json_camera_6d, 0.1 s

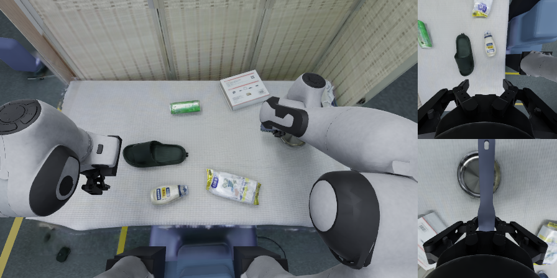R 289 -47 900, -5 38 92, -11 92 -38, 32. L -291 94 600, -3 39 92, 0 92 -39, 85. Camera 903, 2 -38 -93
{"right": {"position": [0.289, -0.047, 0.900], "rotation": [0.993, 0.121, 0.001, -0.111, 0.917, -0.384], "gripper": 0.032}, "left": {"position": [-0.291, 0.094, 0.600], "rotation": [1.000, 0.008, 0.027, 0.004, 0.920, -0.392], "gripper": 0.085}}

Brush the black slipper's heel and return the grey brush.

{"right": {"position": [0.254, -0.034, 0.886], "rotation": [0.993, 0.118, -0.024, -0.118, 0.918, -0.379], "gripper": 0.000}, "left": {"position": [-0.291, 0.094, 0.600], "rotation": [1.000, 0.008, 0.027, 0.004, 0.920, -0.392], "gripper": 0.085}}
